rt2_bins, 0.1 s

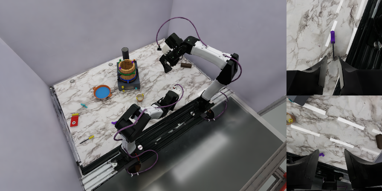R 307 -199 212, 44 18 -88, 41 -91 2, 68. L 128 -117 70, 32 -77 -56, -92 -39 1, 28. Camera -183 311 940, 45 -29 -85, -54 -84 0

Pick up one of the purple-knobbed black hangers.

0 128 128 128 128 128 128 46 128 128 128 128 128 128 167
